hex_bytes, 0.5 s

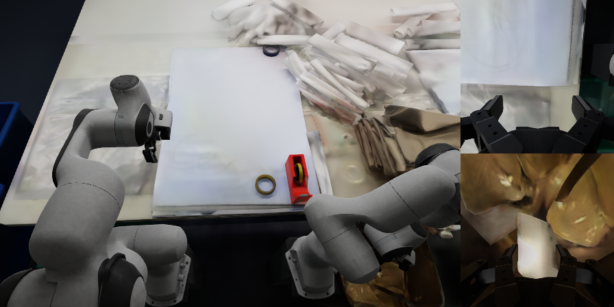R 616 1259 148, -16 96 -24, -50 -29 -82, 46. L -269 795 470, -2 100 0, 3 0 -100, 85. Camera 1096, -1 87 50, 100 1 0

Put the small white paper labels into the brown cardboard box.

80F7F5866800800800EED800800800800800800006
